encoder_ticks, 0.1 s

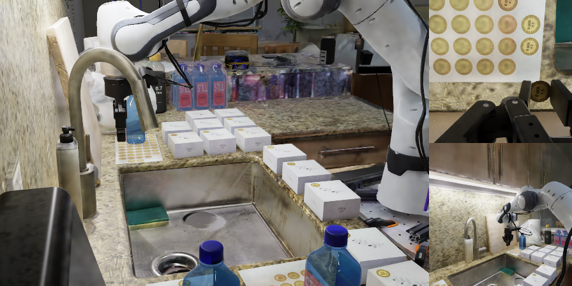R joints -27 45 -11 -74 9 118 -25, 618 -417 78, 1 0 -100, 21 98 0, 18. Camera 875 772 459, -39 -87 -32, -91 41 0
1744,2555,1925,1210,2150,3389,1758,18

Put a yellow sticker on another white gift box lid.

1746,2542,1925,1192,2146,3391,1758,9
